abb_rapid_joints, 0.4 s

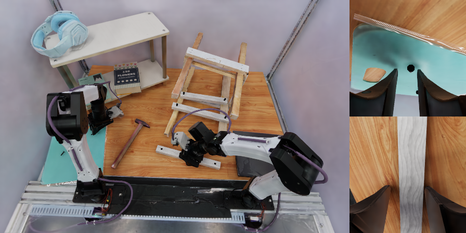R joints 49 84 38 -16 -15 -23, 169 -64 19, 11 52 -85, 97 -24 -2, 52. L joints 7 111 72 -57 -10 61, 291 401 22, -12 15 -98, -81 -59 1, 23. Camera -173 15 846, 57 -1 -82, 3 -100 3
T_ROB_R: MoveAbsJ [49.1,83.7,37.9,-15.6,-15.4,-22.7], vmax, fine, tool0;
T_ROB_R: g_MoveTo 52.1;
T_ROB_L: MoveAbsJ [7.4,110.6,71.5,-56.5,-9.5,61.0], vmax, fine, tool0;
T_ROB_L: g_MoveTo 23.3;

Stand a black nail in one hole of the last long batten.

T_ROB_R: MoveAbsJ [41.8,56.9,31.6,-36.4,-6.7,-9.8], vmax, fine, tool0;
T_ROB_L: MoveAbsJ [6.9,112.0,71.0,-55.5,-10.4,59.5], vmax, fine, tool0;
T_ROB_L: g_MoveTo 23.5;
